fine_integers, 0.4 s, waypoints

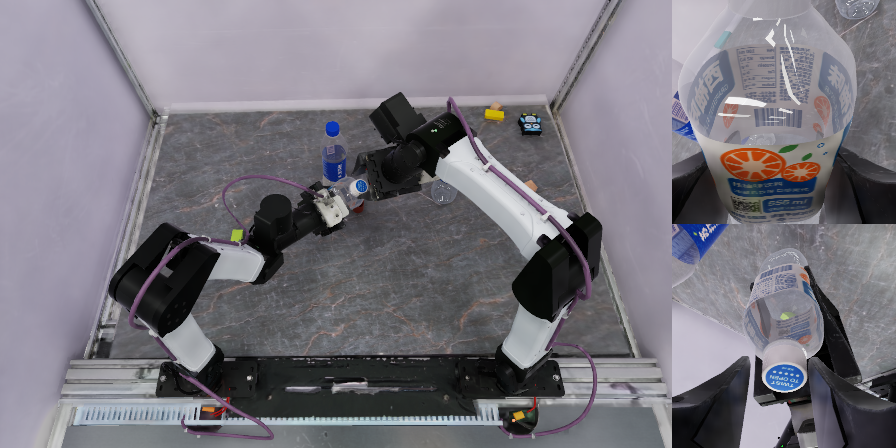R 329 -16 231, 33 27 -90, -88 -24 -40, 41. L 356 36 137, 63 -76 -14, -71 -50 -49, 52. Camera -167 14 948, 49 3 -87, 0 -100 -3
32852,-1570,23069,-21818,16042,-1556,4120,35572,3582,13709,16928,-14273,18867,5220

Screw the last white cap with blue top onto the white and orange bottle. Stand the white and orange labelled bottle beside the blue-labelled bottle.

32909,-1777,23043,-21864,16084,-1709,3998,35568,3586,13693,16933,-14281,18860,1214
